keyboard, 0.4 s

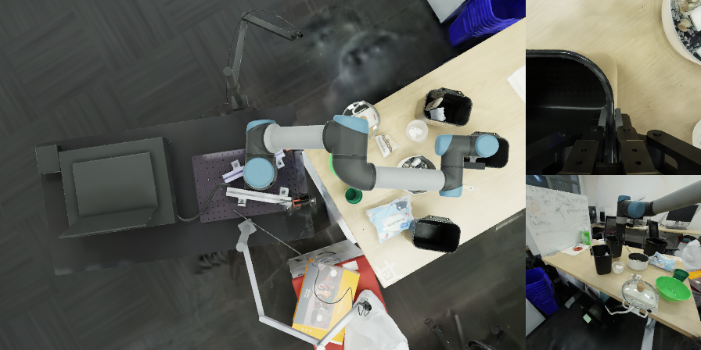R 771 1819 87, 11 99 -1, -99 11 8, 4. Camera 1987, -2 100 -1, 100 2 0

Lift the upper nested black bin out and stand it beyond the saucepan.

> f2 x3
